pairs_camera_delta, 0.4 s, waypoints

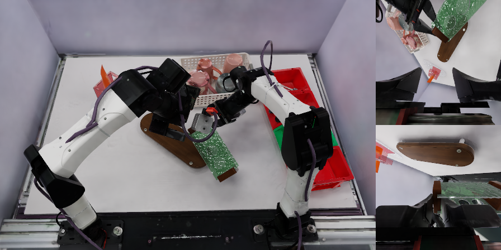R 53 -1 916, -67 52 53, 52 84 -17, 19. L -42 -36 801, 37 18 91, -30 95 -6, 90. Camera 946, 0 -52 -86

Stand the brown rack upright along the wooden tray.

R: position x=-10 y=+3 z=-8 rotation rx=-3.0 ry=-3.0 rz=+2.3 grip=-19 | L: position x=+33 y=+47 z=-13 rotation rx=+2.8 ry=+6.4 rz=+22.3 grip=+1
